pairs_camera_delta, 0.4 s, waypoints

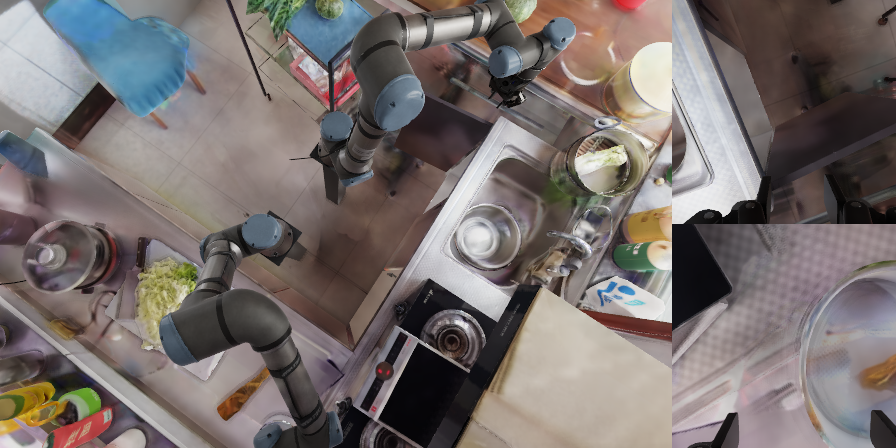R -126 714 1033, 0 16 99, -90 43 -7, 88. L 560 -432 1083, -1 16 99, -59 -80 13, 40. Camera 1888, 0 -16 -99

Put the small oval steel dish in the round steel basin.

R: position x=-2 y=+6 z=+19 rotation rx=-0.1 ry=-1.6 rz=-10.2 grip=-49 | L: position x=+0 y=+0 z=+0 rotation rx=+0.1 ry=+0.1 rz=+0.0 grip=+1
